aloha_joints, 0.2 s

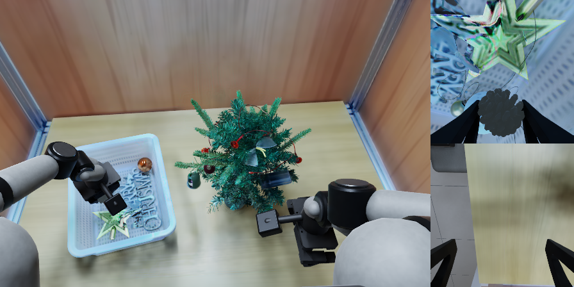R joints -55 82 -86 -139 -5 45 -48, 253 -213 218, -4 2 -100, 100 3 -4, 89. L joints -40 43 -58 -72 -52 -22 -54, 455 278 78, 7 10 -99, -65 76 3, 40. Camera -17 -12 882, 63 -3 -78, -3 -100 1
[-0.696, 0.745, -1.018, -1.256, -0.904, -0.385, -0.943, 0.45, -0.966, 1.437, -1.504, -2.426, -0.092, 0.789, -0.835, 0.99]

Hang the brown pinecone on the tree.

[-0.780, 0.866, -1.096, -1.464, -0.798, -0.335, -1.015, 0.33, -0.949, 1.517, -1.546, -2.388, -0.121, 0.690, -0.766, 0.99]
